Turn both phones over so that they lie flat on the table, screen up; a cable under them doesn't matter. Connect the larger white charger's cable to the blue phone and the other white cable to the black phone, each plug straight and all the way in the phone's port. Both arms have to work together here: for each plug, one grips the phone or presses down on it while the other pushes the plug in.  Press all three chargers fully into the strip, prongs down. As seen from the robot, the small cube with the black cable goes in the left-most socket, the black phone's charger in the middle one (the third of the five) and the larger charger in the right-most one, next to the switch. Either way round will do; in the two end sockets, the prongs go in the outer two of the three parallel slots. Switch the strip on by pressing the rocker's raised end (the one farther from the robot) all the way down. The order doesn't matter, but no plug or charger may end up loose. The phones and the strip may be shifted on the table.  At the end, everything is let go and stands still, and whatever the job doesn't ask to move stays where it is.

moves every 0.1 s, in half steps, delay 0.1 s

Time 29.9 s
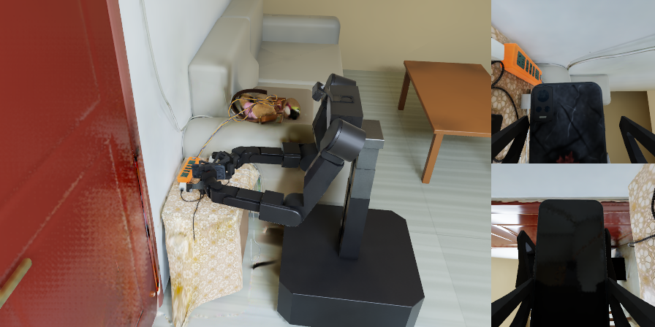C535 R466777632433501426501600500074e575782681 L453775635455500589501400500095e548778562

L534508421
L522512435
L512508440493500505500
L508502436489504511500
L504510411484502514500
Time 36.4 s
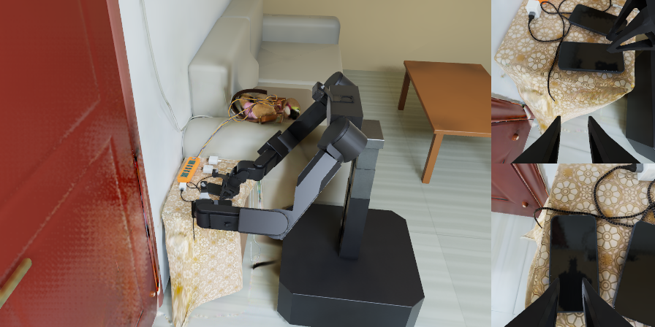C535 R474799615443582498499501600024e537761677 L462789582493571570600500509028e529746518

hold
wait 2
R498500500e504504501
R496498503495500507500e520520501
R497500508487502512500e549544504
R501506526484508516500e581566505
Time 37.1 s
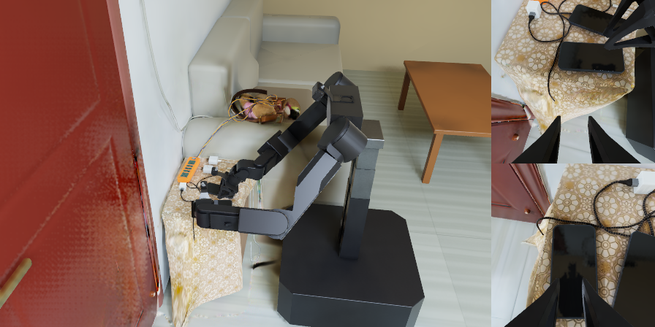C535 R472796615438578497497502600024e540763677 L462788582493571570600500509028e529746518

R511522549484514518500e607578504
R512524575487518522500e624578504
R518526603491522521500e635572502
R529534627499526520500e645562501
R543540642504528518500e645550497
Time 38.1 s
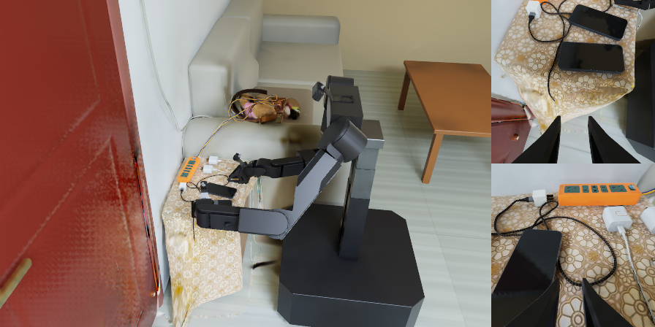C535 R482804658415550517520501598024e592786678 L462788582493571570600501509028e529746518

R508504513
R507504505
R507506505
R507508505
R507508505
R507508505
R504506503
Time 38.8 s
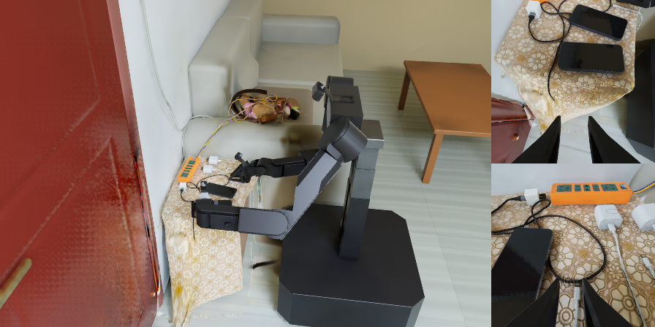C535 R483805660415549518522501598024e594786677 L462788582493571570600501509028e529746518

R502504502
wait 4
R501516504500508498500
R499528510500516498500
R499536504500510498500
R498532486
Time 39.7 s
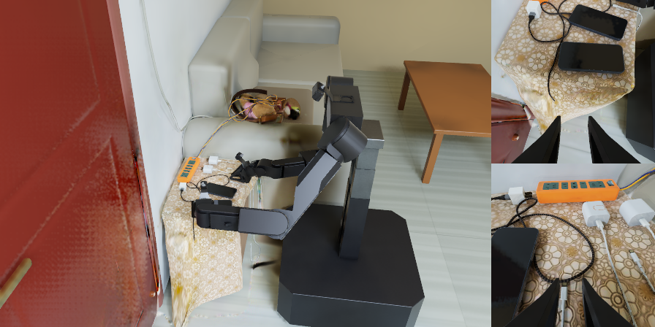C535 R483807663416549525528500596024e595786676 L462788582493571570600501509028e529746517

R499522490 Le494482489
R499518492e491498507 Le494480487
R499514490e489498510 L503504492
R496510486
R497506492 L501502506
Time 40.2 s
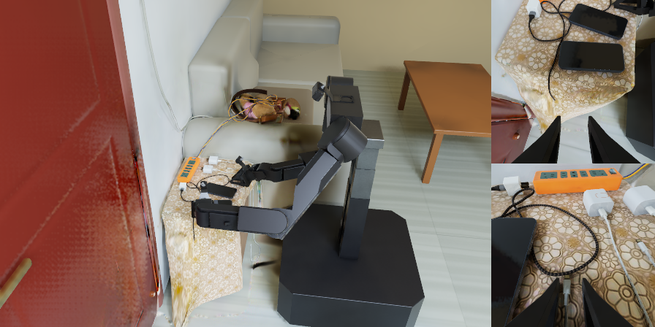C535 R484811662417549526530500596024e595786675 L462788581493572570600501509028e528744516

R497508496 L503504506
R497506494500498498476 L503504504e495488495
R497506496500498498476 L502504502e495488495
R497506494500498498489 L499500494
R495506495500498498494 L493492495
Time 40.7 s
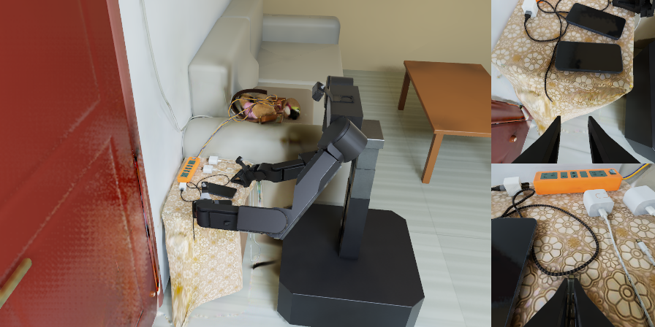C535 R484811663417549526530500595007e595786675 L463790582494572570600500508028e528743516

R497508492500498498494 L496492499
R499508494500498498494 L498496498
R501490492 L505510526
R502472488 L509522555
R502458486 L520528572
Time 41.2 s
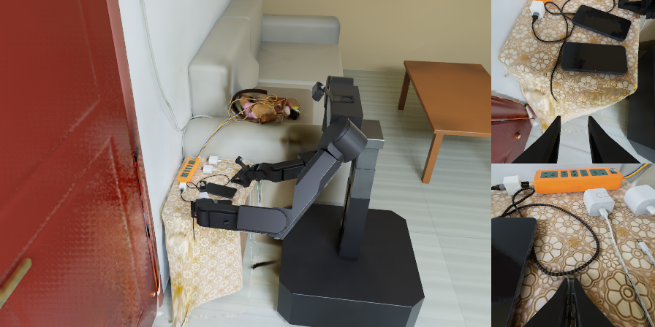C535 R484811662418551525529500596007e594786676 L460788582491571569599502512028e528743516

R503458461499492506494e497498506 L530538593503506496500
R511470444499486508494e504500503 L537548594503504494500
R514482436501482506494 L539548584501504494500
R522490437501486504494 L537544582499504496500
R525494428499484504494 L533542584
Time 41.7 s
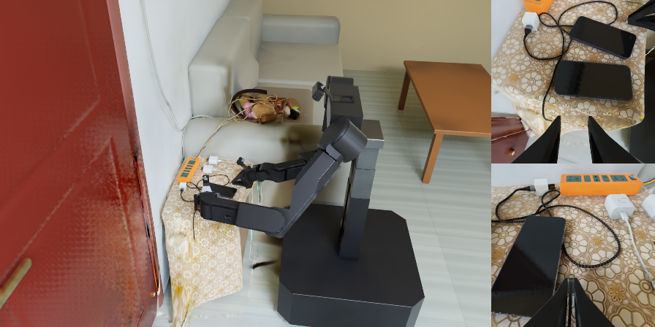C535 R486807652416550518521499598007e594786676 L462792597489571570599502513028e527749523

R524494424496484503494 L538542586503506496500
R524492422496484503494 L539544582503506494500
R521488416497484504494 L534546572501504494500
R521488416497486504494e500502482 L533546566499502494500
R522490420497486504494e496502484 L531550548501502494500
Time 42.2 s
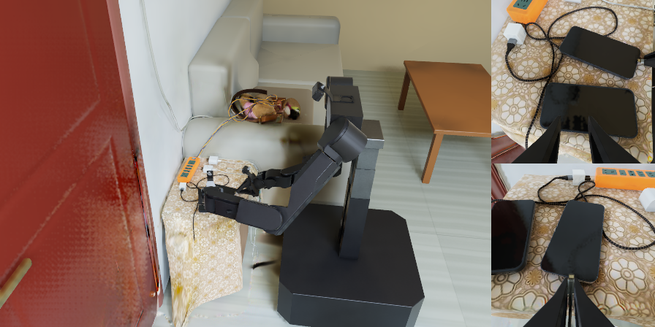C535 R492809637414550507508499600006e597787674 L464797612489571570599504512028e526754531

R517492427497484504494 L528554527501504494500
R514494442498488502494 L523554509499500490500
R514498450498492500494 L521550507497500490500
R512496456496494501494 L522542513499502492500
R498496468 L524542515499502492500
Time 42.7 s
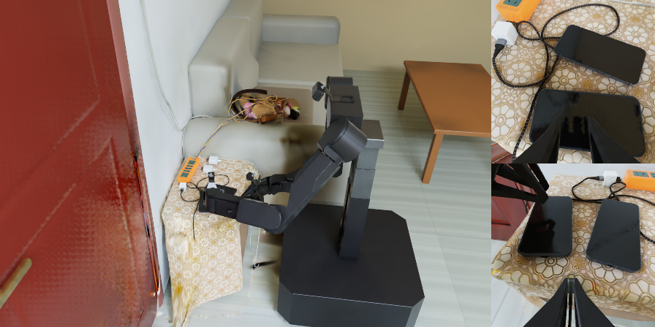C535 R496809624413549498498499600006e596787672 L465802615489570570599504511028e526755534

R489496475e475500491 L522542513499500494500
R485494478e471498494 L522540513499500494500
R481490478 L528542512499502492500
R476486489 L530542512499502492500
R480492485 L530544512499500492500
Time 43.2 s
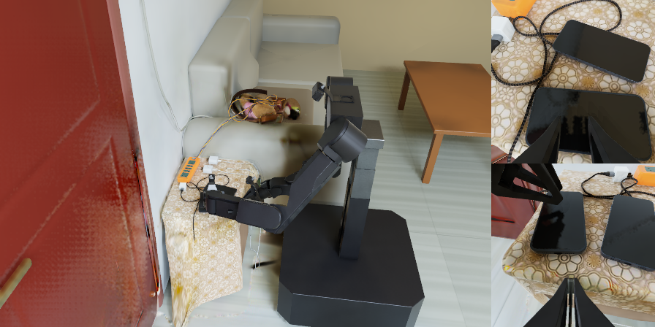C535 R495811620413550497496499600006e593787671 L465804615489570570599504511028e526755535

R479488481 L530544512499502492500
R482488482e471498494 L528538512499502492500
R484490486e472496500 L524532513499500492500
R486488488 L524528513501502494500
R491490495 L526528515501502494500
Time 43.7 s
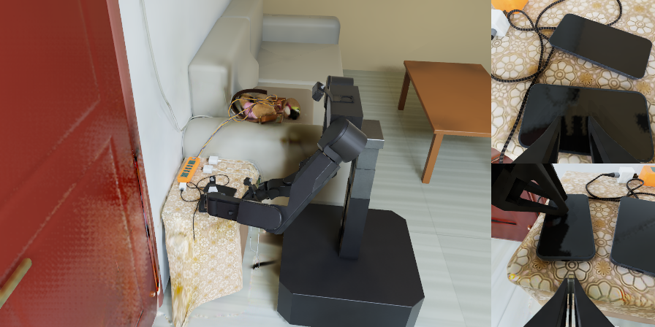C535 R493811618413550497496500600006e589786670 L466806615489570570599504511028e526756535

R493490495 L524530513499500492500
R493488495 L524528513499502492500
R493488495 L520522512
R493488495 L509512505
R493488495 L508510503
